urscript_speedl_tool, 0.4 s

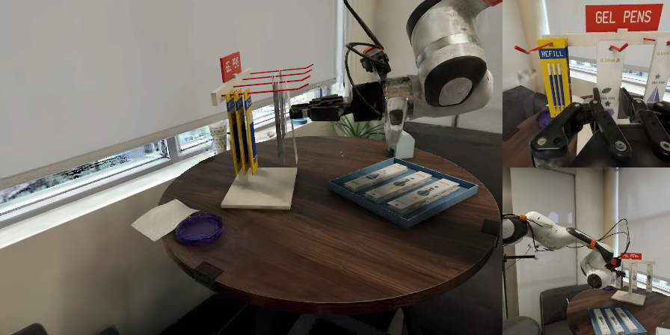R 79 177 690, -97 9 20, 21 2 98, 32. Camera 386, -4 39 92, 100 9 0

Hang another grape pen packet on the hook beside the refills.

speedl(in_tool([-0.002, 0.000, 0.025, -0.01, 0.11, 0.00]), a=5)
rq_move(255)
